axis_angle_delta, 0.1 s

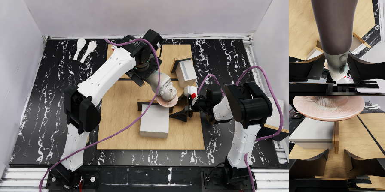R 300 -97 31, 7 99 -12, 100 -7 0, 54. L 372 13 191, 42 -1 -91, 69 -65 32, 75. Camera -185 28 953, 51 0 -86, 0 -100 0

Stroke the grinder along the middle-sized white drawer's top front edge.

right position: 0.0 0.0 0.0; gripper: 5.4
left position: 2.0 -0.1 1.9; rotation: -0.13 -0.95 0.28 6.8; gripper: 3.3
